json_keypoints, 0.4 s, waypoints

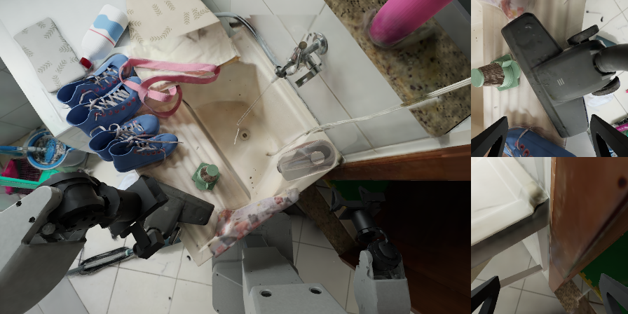R 360 -254 273, 78 -3 -62, -2 -100 2, 89. L 345 325 436, -18 -18 -97, -61 79 -4, 74. Camera 410 147 933, 11 -5 -99, -3 -100 4
{"right": {"points": [266.5, -251.0, 347.6, 361.4, -199.5, 272.0, 359.2, -308.6, 273.7]}, "left": {"points": [367.4, 347.3, 552.3, 316.9, 362.5, 434.8, 373.9, 288.1, 438.1]}}

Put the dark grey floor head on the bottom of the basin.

{"left": {"points": [275.4, 420.9, 540.0, 244.0, 428.7, 415.1, 304.6, 357.5, 431.5]}}
